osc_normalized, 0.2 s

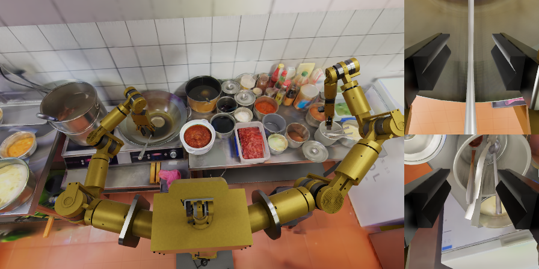R 433 -719 455, -6 -41 -91, 92 -38 11, 45. L 529 304 299, 1 1 -100, -11 -99 -1, 41. Camera -181 -10 1428, 52 -1 -85, -5 -100 -2

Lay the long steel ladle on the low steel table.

[0.000, 0.000, 0.000, 0.000, 0.000, 0.000, -0.01, 0.003, -0.002, -0.064, 0.000, 0.000, 0.000, 0.08]
